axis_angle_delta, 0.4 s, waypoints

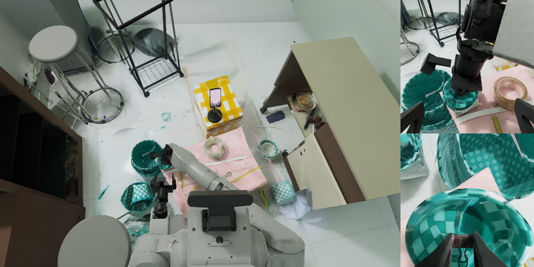R 512 282 63, -1 31 -95, 100 0 -1, 21. L 372 252 242, 93 0 -36, -1 -100 -3, 89. Camera 54 50 1511, 41 0 -91, -3 -100 -1

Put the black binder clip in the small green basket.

right position: 0.4 -0.2 -1.5; rotation: 0.28 0.11 -0.95 0.4; gripper: 0.0
left gripper: 8.8
